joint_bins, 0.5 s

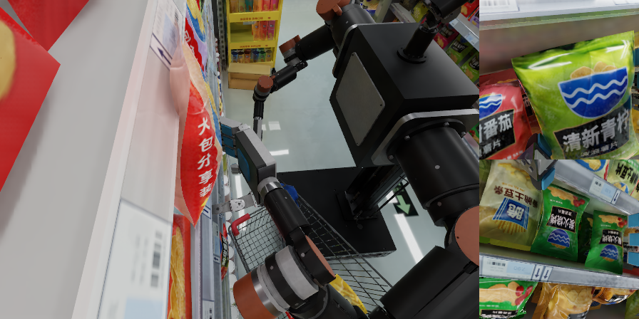R joints 130 -68 -141 -72 -64 -46 10, 456 -186 -380, 99 -10 -9, -13 -93 -33, 139, tips -101 -35 149, -162 -197 129, -134 -218 126, -104 -235 124. L joints -150 -60 -74 94 -99 -78 -63, 546 263 102, 98 19 -6, 20 -94 29, 113, tips -103 31 148, -139 177 141, -106 187 141, -72 195 139. Camera 484 542 583, -5 -56 -83, -100 9 0

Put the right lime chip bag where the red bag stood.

128 128 128 128 128 128 128 251 128 128 128 128 128 128 128 128 128 128 128 128 129 127 129 126 132 130 129 173 128 128 128 128 127 128 128 128 128 128 127 128
